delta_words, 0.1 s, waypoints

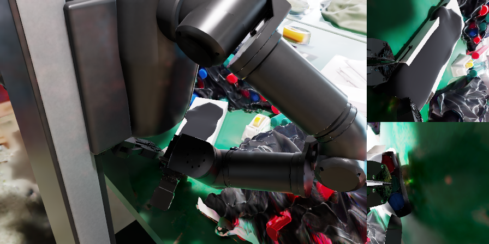R -7 685 784, 1 70 71, -92 -28 28, 0. L -71 692 841, 77 55 33, 40 -1 -92, 1. Camera 716, 0 57 82, 100 0 0

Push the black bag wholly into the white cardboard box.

R right 8 up 9 away 19 tipaway 3 L near 1 tipaway 0 close 1
